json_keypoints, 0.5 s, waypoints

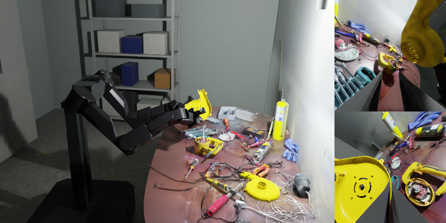R 774 -94 197, 66 65 -39, 27 -68 -68, 4. L 722 85 159, 66 -75 -10, -57 -58 58, 37. Base. Camera 728 -1750 852, -8 94 -34, 100 9 0
{"right": {"points": [695.2, -171.7, 243.9, 770.9, -86.0, 205.5, 777.3, -102.1, 189.5]}, "left": {"points": [643.5, 175.3, 171.2, 705.9, 69.0, 176.1, 738.5, 101.9, 142.8]}, "base": [0.0, 0.0, 0.000]}

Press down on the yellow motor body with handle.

{"right": {"points": [702.8, -189.4, 272.9, 779.6, -125.7, 205.5, 784.2, -143.3, 197.1]}, "left": {"points": [666.5, 132.7, 133.7, 736.4, 34.1, 122.3, 760.7, 59.3, 112.2]}}
